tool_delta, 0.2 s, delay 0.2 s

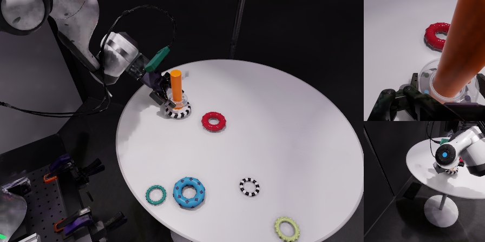R -13 628 681, 76 57 -31, -35 -4 -94, 84. Camera 691, 0 74 67, 100 0 0

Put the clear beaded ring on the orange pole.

R484492512504500503461
